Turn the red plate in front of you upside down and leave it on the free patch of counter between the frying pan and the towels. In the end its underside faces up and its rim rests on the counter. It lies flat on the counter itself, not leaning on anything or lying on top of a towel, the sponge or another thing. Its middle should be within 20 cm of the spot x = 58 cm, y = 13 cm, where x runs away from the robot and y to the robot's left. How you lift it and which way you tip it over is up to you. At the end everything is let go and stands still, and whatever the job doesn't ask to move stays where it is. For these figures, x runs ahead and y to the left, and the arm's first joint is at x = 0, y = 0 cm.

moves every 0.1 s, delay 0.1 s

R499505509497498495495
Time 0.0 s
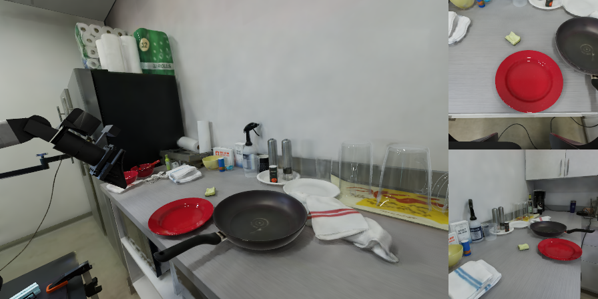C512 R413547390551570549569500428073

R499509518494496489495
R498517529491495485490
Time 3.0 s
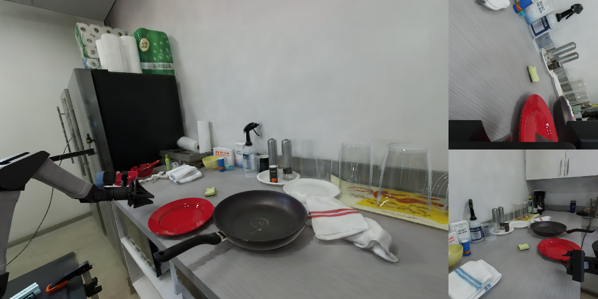C512 R412584438584527546543414471032

R508527486492501499500
R507527488491501500500
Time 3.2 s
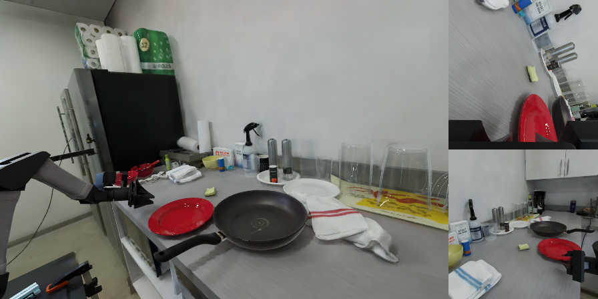C512 R413584438585526546542414471032

R503527489491500500500
R501527491491500501500
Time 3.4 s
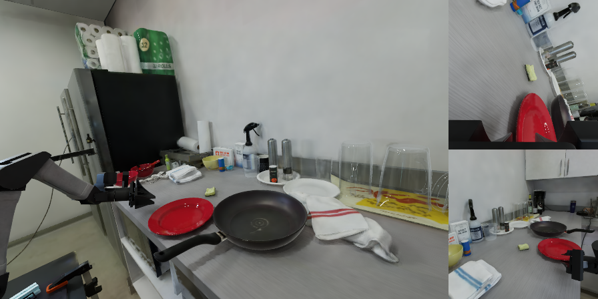C512 R414584437585525546541414470032

R501527491491500501500
R501527490491500501500
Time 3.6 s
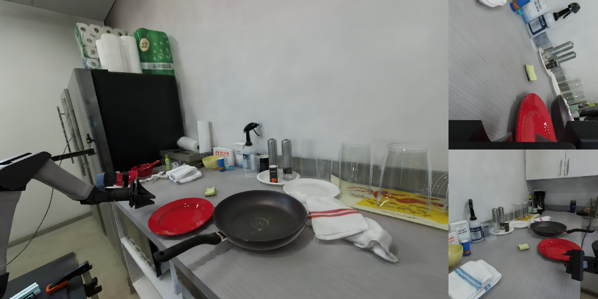C512 R414585437585525546541414470032

R501524491492500501500
R501515493495500501500
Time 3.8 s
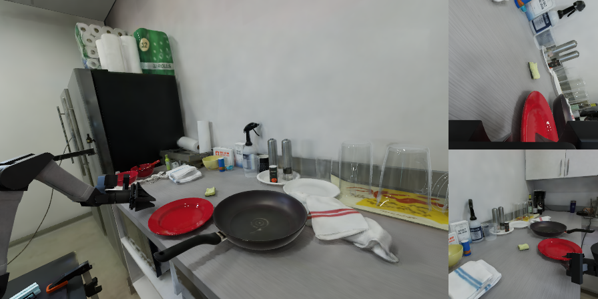C512 R414589436585528544542413474032

R501504498
hold
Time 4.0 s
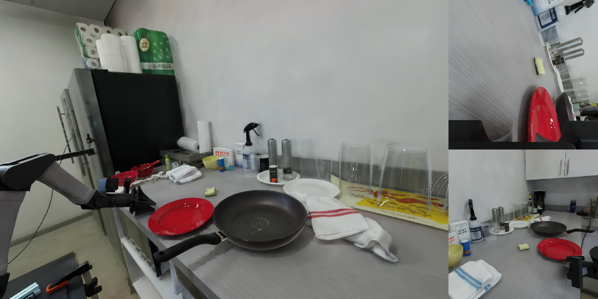C512 R414591435585529543542412477032

R500498501
R500498501
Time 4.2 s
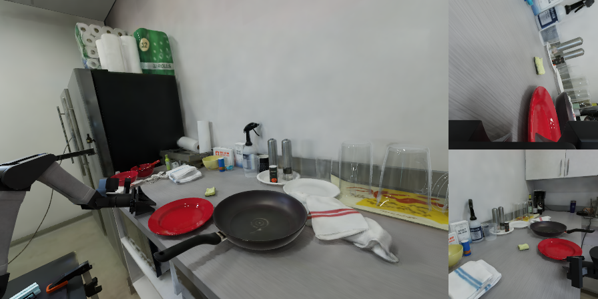C512 R414592435585529543542412477032

R500498501
hold
hold
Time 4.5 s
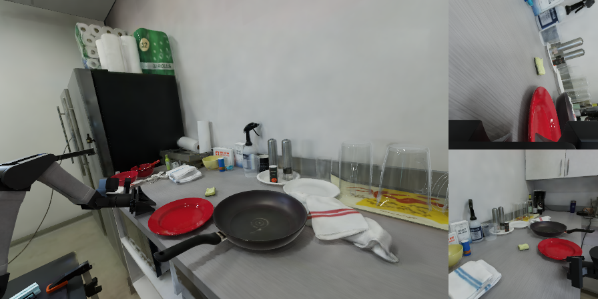C512 R414592435585530544542412477032

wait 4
R508498496
R516498492
